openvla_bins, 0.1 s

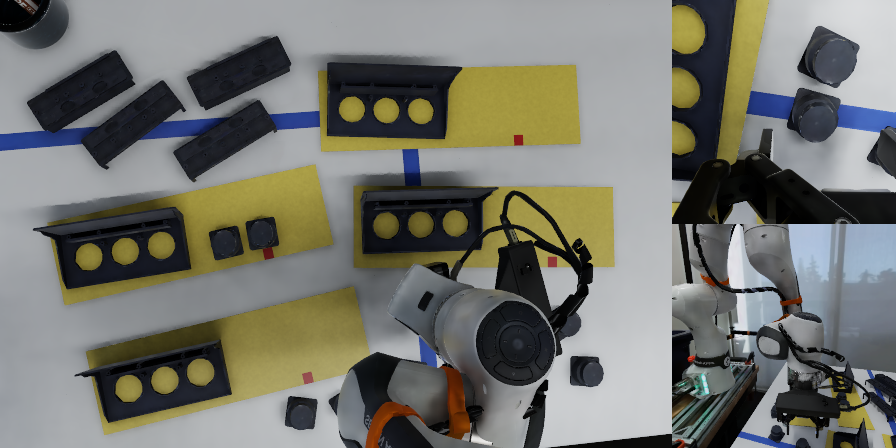R 133 124 907, -6 5 100, 23 97 -4, 79. Camera 966, 6 -5 -100

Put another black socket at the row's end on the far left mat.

128 128 134 128 128 128 232
